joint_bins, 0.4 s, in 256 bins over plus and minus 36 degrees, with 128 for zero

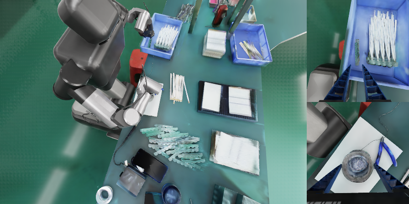R joints -63 -28 81 -96 111 -67 37, 220 32 42, -20 19 -96, 71 70 0, 100. L joints 40 39 18 -143 20 100 -13, 78 491 135, -6 47 -88, 99 13 1, 32. Camera 404 -400 1038, -11 36 -93, 95 30 0

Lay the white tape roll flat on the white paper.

125 126 126 122 126 124 132 255 128 128 128 128 128 128 128 84
